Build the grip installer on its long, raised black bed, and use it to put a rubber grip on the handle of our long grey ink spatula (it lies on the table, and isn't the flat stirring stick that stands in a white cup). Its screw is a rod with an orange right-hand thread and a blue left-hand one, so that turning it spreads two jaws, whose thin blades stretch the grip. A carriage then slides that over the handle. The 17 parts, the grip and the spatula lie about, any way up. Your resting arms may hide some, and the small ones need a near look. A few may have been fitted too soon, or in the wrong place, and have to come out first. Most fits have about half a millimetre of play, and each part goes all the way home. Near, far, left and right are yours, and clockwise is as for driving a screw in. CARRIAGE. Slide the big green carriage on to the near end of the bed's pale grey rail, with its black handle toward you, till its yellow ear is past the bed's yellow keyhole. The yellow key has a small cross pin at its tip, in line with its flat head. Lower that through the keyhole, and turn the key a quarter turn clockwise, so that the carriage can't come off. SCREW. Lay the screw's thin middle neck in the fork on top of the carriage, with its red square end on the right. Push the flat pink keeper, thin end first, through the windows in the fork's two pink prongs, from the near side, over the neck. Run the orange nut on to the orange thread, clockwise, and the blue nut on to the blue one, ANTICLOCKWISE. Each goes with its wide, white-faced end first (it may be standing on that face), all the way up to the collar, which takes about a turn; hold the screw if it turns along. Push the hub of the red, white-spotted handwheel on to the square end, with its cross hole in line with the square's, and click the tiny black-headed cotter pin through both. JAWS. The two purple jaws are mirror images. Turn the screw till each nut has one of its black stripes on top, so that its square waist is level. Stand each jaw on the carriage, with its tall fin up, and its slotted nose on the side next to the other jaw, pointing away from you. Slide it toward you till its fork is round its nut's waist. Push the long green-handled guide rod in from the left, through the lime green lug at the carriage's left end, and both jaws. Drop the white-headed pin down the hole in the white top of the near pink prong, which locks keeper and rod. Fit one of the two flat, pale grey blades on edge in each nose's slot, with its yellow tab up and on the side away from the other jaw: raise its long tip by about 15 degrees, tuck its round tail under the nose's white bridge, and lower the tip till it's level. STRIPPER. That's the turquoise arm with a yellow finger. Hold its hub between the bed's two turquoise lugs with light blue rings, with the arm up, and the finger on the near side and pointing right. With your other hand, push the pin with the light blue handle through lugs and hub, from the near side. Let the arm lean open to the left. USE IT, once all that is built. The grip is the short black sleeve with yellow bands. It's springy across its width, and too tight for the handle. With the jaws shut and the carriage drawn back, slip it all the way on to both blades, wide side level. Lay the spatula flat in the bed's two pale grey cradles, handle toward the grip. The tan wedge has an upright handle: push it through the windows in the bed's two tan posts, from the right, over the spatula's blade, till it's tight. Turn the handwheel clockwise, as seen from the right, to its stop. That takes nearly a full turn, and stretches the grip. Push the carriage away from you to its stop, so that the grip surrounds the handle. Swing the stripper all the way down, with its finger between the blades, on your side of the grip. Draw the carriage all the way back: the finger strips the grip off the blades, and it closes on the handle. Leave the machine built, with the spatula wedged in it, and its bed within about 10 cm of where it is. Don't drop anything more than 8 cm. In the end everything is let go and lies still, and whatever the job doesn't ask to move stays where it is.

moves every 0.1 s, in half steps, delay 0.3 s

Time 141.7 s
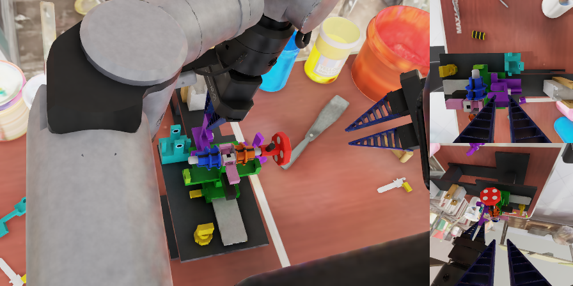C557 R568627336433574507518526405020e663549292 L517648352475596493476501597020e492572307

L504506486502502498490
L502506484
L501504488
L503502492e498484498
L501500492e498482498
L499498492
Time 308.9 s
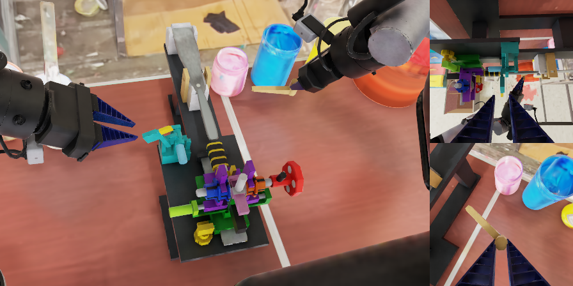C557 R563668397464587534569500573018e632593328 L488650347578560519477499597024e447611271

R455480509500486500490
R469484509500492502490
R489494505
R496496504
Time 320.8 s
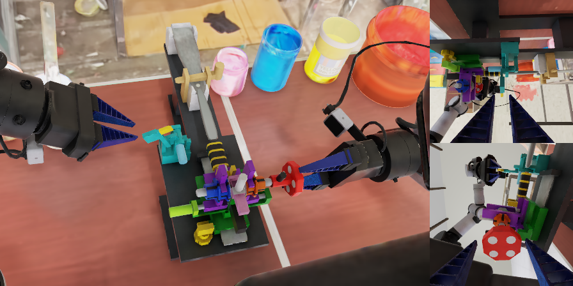C557 R554657333403495477491599514077e637626301 L488650347578560519477499597024e447611271

R500500498500500500460
R500500500500500500460
R500500500500500500460
R500500500500500500460
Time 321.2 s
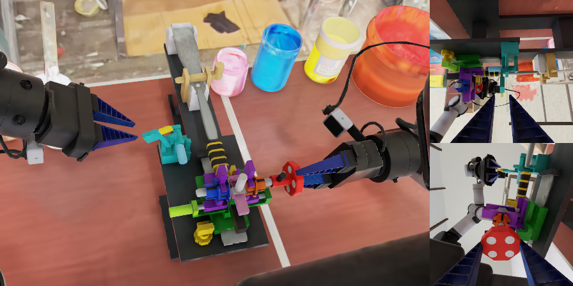C557 R554657333403495477492599514056e637626300 L488650347578560519477499597024e447611271

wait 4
R500500500480500496490
R500500500461500490490
R500500498437500485490
R500498498418498481490
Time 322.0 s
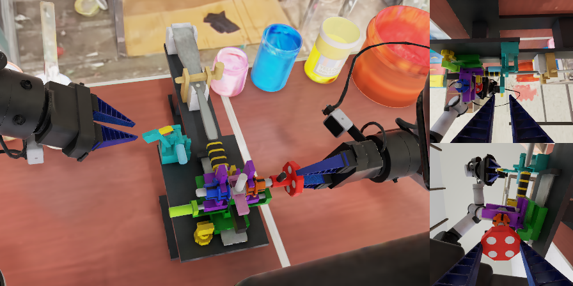C557 R554657333403495477492599511056e637626300 L488650347578560519477499597024e447611271

R500498498412498478490
R500498500414500478490
R500498498414500478490
R500496498412500478490
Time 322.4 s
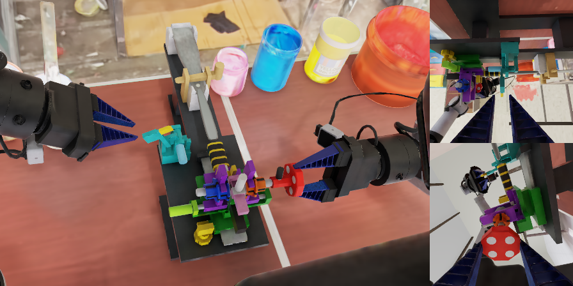C557 R554657333402496479505591460056e638625301 L488650347578560519477499597024e447611271

R500496498412500480490e515496490
R500496498414500480490e515496488
R500496500414500480490
R500494500414500478490
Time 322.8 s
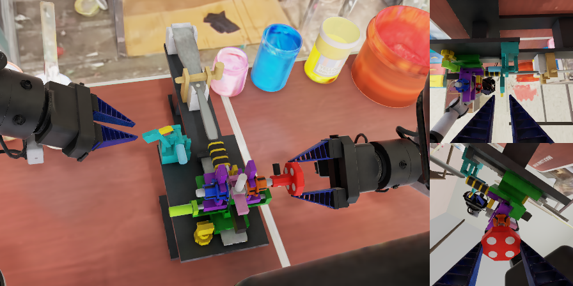C557 R554657333402499480517544412056e641623300 L488650347578560519477499597024e447611271

R500494502414500478490
R500494502412500480490
R500494504412500480490
R500494504412500478490e514488498
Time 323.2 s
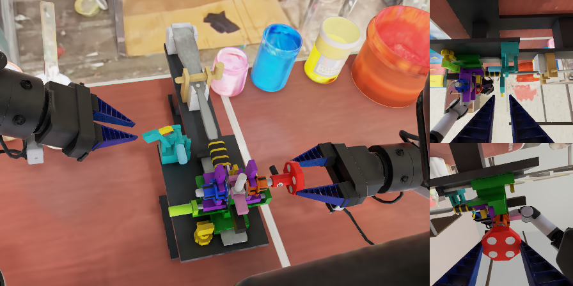C557 R554656332402502480519477405056e645621299 L488650347578560519477499597024e447611271

R499494506414500478490e513490495
R499494508416502481490
R499496508414502478490
R499496508414500478490
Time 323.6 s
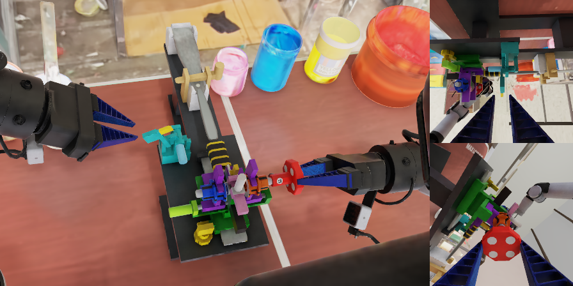C557 R554656332403504477510419442056e648617300 L488650347578560519477499597024e447611271

R499496508414500478490e501490508
R499498508414502478490e500496504
R499498510414502478490
R499500510414502478490
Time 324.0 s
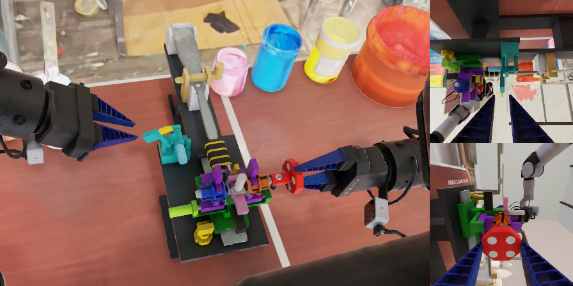C557 R554656332403504475497400496056e650613303 L488650347578560519477499597024e447611271

R499502510414500478490
R499502508414500478490e489506509
R499504508414500477490e490510503
R499504508414502477490
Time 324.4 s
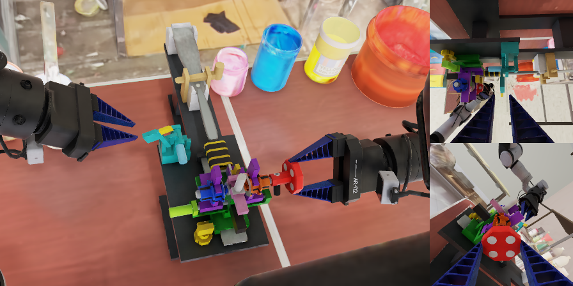C557 R554656333404502472480427565056e649611306 L488650347578560519477499597024e447611271

R499504506426502480490
R500506504435502483490
R500506504453500487490e489508505
R500506504467500490490e492508501
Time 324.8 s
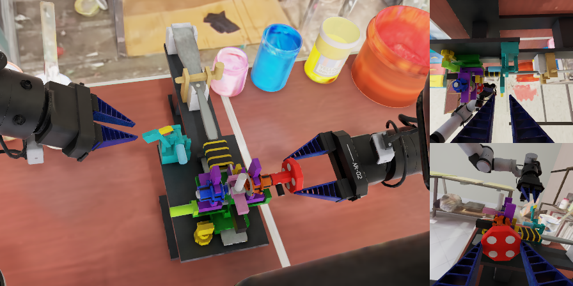C557 R554656333404499471472485595056e647611308 L488650347578560519477499597024e447611271

R500504502482502496490
R500504502
R500504502
R500504502
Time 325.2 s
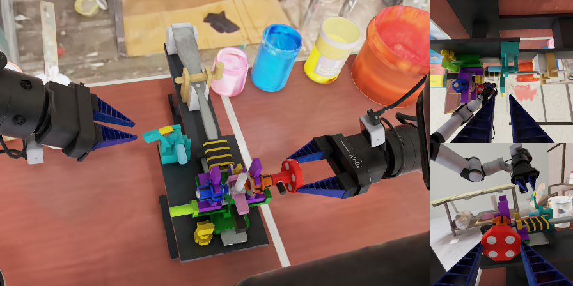C557 R554656334404498472472518594056e645611310 L488650347578560519477499597024e447611271

R500504502
R500504502
R500504502
R500504502
R500504502
R500504502
R500504502
hold
R500504502
R500504502500500498516
R500504502500500498516
R500502502500502500513
hold
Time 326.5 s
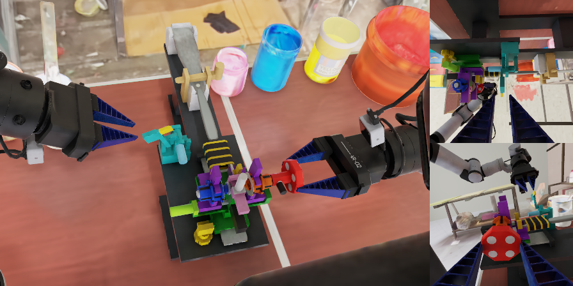C557 R554656334404497472472519594056e645612310 L488650347578560519477499597024e447611271

hold
hold
hold
R500498498516500504500
